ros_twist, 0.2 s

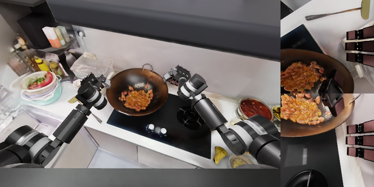R 799 -208 216, 70 68 -23, 35 -60 -71, 62, tips -25 91 162, -21 154 180, -26 177 156, -24 197 129. L 735 253 214, 83 -50 -24, -22 -69 69, 62, tips -23 -98 158, -19 -162 173, -27 -182 148, -26 -201 120. Base. Camera 112 -1 937, 62 0 -79, 0 -100 0

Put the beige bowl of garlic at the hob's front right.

right_twist: {linear: {x: 0.001, y: -0.014, z: 0.038}, angular: {x: 0.00, y: 0.00, z: 0.00}}
right_gripper: {position: 0.062}
right_thumb: {thumb_x: 0.000, thumb_y: 0.000, thumb_z: 0.000}
right_index: {index_x: 0.000, index_y: 0.000, index_z: 0.000}
right_middle: {middle_x: 0.000, middle_y: 0.000, middle_z: 0.000}
right_ring: {ring_x: 0.000, ring_y: 0.000, ring_z: 0.000}
left_twist: {linear: {x: -0.002, y: 0.015, z: 0.034}, angular: {x: 0.00, y: 0.00, z: 0.00}}
left_gripper: {position: 0.061}
left_thumb: {thumb_x: 0.000, thumb_y: 0.000, thumb_z: 0.000}
left_index: {index_x: 0.000, index_y: 0.000, index_z: 0.000}
left_middle: {middle_x: 0.000, middle_y: 0.000, middle_z: 0.000}
left_ring: {ring_x: 0.000, ring_y: 0.000, ring_z: 0.000}
cmd_vel: {linear: {x: 0.000, y: 0.000}, angular: {z: 0.00}}
